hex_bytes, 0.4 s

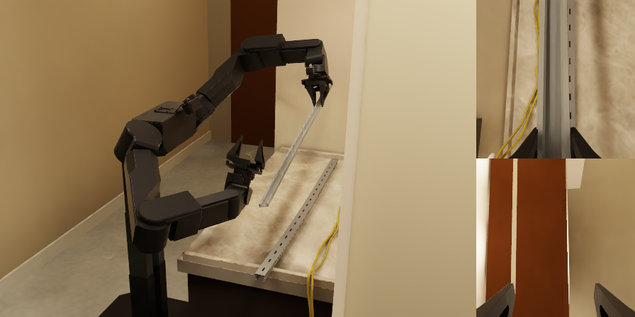R 39 511 1549, 25 -85 46, -94 -10 33, 60. L 287 481 1888, 1 82 -58, -92 23 32, 23. Base. Camera 805, 0 34 94, 100 0 0

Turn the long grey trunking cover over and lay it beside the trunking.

95258E8DC74F80E7C168485C61484A77C915803FFF8008007F4
